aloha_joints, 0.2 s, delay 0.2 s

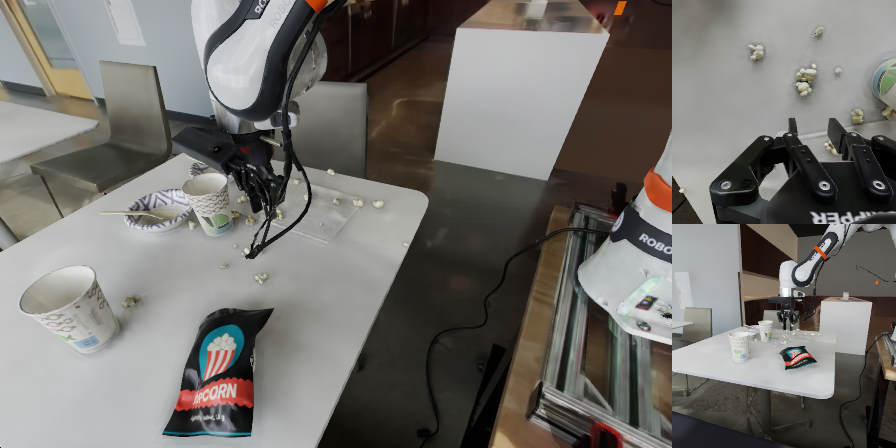R joints 26 30 -9 -112 8 141 109, 586 192 81, -1 1 -100, 99 -12 -1, 40. Camera 173 530 447, 46 -64 -62, -82 -57 -3
[0.461, 0.529, -0.152, -1.953, 0.131, 2.457, 1.896, 0.45]

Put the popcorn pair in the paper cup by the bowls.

[0.478, 0.583, -0.164, -1.930, 0.133, 2.487, 1.958, 0.45]
